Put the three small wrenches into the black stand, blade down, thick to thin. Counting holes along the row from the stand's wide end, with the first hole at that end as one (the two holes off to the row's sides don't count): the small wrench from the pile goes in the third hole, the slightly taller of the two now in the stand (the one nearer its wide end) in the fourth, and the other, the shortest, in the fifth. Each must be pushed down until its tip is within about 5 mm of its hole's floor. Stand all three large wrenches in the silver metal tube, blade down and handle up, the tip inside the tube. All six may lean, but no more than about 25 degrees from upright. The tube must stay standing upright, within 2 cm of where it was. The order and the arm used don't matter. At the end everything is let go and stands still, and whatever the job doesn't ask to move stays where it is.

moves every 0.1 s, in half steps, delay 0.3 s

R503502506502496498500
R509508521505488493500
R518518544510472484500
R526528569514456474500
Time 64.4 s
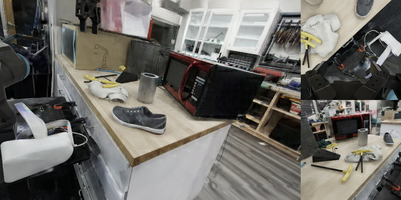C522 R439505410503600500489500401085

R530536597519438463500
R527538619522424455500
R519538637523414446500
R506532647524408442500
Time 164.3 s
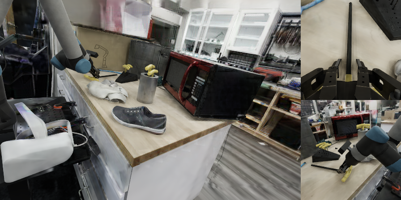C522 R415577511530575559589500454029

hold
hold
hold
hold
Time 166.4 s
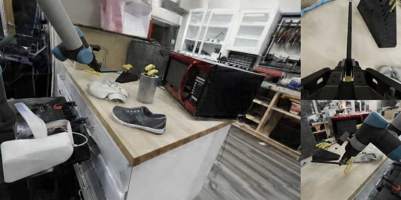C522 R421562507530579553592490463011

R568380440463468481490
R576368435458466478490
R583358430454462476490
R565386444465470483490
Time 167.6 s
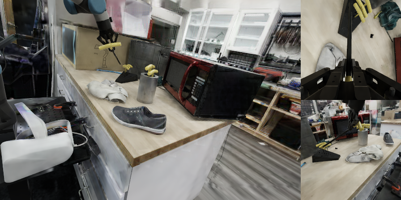C522 R448517485536591521590460518011

R583386430455462478490
R587392427452460476490
R588398425452460474490
R590404425452460474490
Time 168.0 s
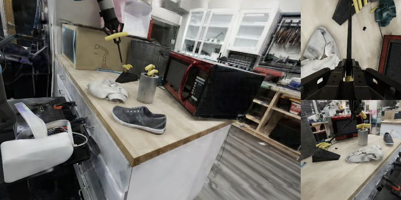C522 R457505478541591511583458537011

R590408425450460475490
R593410426450458475490
R593412426450458475490
R593412426450458475490
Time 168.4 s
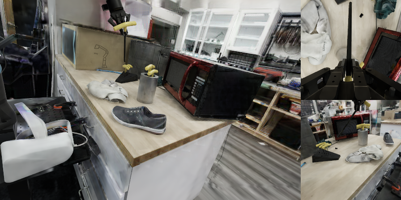C522 R466494470548588502572459556011

R593414426450460475490
R593414426450460475490
R593412426450460475490
R593412426450460475490
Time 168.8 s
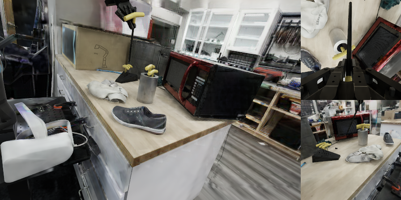C522 R477484461557582494556466576011

R587416431452462476490
R582420434455464478490
R565434446463472481490
R553448458472478486490
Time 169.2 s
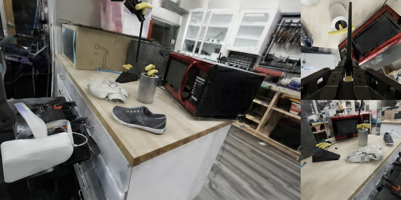C522 R488474453567574488539479590011

R534464471482486488490
R520476483489492493490
R511484490495496495490
R505490495
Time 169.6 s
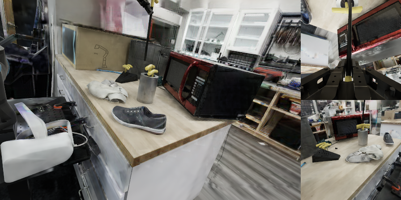C522 R496467446573567486527491596011

R503494495
R502494498
R500496498
hold
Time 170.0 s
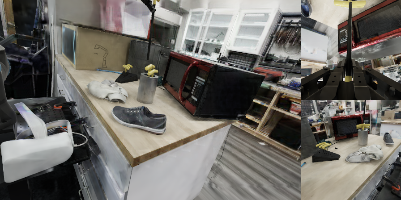C522 R497466446574565486525492596011

hold
hold
hold
hold
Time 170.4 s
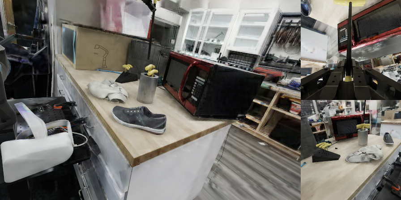C522 R497465445575565486525492596011

hold
R500510502
R500518502
R502524502
R502522502
R503524504
R503526504
R503530504498498502490
R503532504
